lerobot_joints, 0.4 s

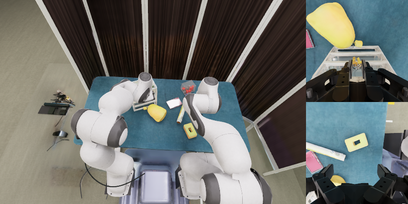R joints -1 -41 1 -155 1 113 45, 327 -247 301, 0 0 -100, -100 1 0, 85. L joints -15 -6 -4 -140 10 144 89, 487 97 215, 19 4 -98, -34 94 -2, 18. Camera -197 24 1241, 54 1 -84, 3 -100 1
{"right_j1.pos": -0.8, "right_j2.pos": -41.1, "right_j3.pos": 1.1, "right_j4.pos": -154.6, "right_j5.pos": 1.1, "right_j6.pos": 113.3, "right_j7.pos": 44.9, "right_grip.pos": 100, "left_j1.pos": -15.1, "left_j2.pos": -5.7, "left_j3.pos": -4.3, "left_j4.pos": -140.5, "left_j5.pos": 9.6, "left_j6.pos": 144.2, "left_j7.pos": 88.9, "left_grip.pos": 21}

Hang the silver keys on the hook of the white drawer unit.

{"right_j1.pos": -0.8, "right_j2.pos": -41.1, "right_j3.pos": 1.1, "right_j4.pos": -154.6, "right_j5.pos": 1.1, "right_j6.pos": 113.3, "right_j7.pos": 44.9, "right_grip.pos": 100, "left_j1.pos": -14.3, "left_j2.pos": -5.5, "left_j3.pos": -4.0, "left_j4.pos": -139.2, "left_j5.pos": 11.8, "left_j6.pos": 142.8, "left_j7.pos": 88.1, "left_grip.pos": 0}
